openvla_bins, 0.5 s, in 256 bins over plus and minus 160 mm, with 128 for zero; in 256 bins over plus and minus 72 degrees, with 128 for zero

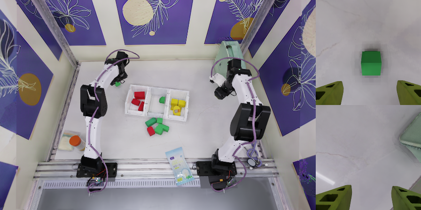R 360 -69 975, 5 23 97, 74 -67 12, 40. L -261 -163 1099, -30 12 95, 79 -53 32, 55. Camera 946, -1 -50 -86

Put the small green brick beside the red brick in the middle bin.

93 157 111 121 122 107 155 130 122 153 145 122 132 152
